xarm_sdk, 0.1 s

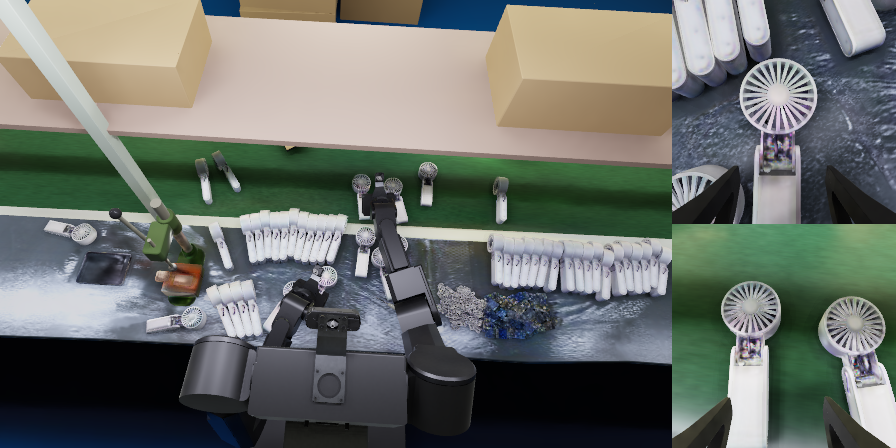R 637 -121 92, 71 8 -70, 11 -99 0, 57. L 312 53 70, 55 -28 -79, -44 -90 1, 54. Camera -92 -1 1268, 47 1 -88, 5 -100 2
right.set_servo_cartesian([637.0, -120.5, 92.0, 179.6, -45.6, 6.6])
right.set_gripper_position(485)
left.set_servo_cartesian([312.4, 53.4, 69.7, 179.4, -38.2, -25.6])
left.set_gripper_position(461)

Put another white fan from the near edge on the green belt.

right.set_servo_cartesian([637.0, -120.4, 92.1, 179.6, -45.6, 6.7])
right.set_gripper_position(493)
left.set_servo_cartesian([314.2, 55.0, 68.9, 179.9, -37.9, -26.0])
left.set_gripper_position(468)
